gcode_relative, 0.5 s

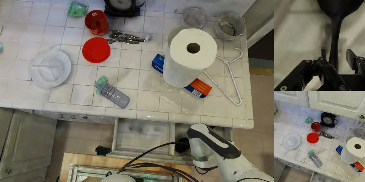R 285 -385 -158, 27 5 -96, 76 60 24, 42. Camera 227 -34 860, 26 3 -97, 10 -100 0

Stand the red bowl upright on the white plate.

G91 G1 X-27.0 Y22.8 Z44.4 A-0.5 B5.9 C0.9 S41.6
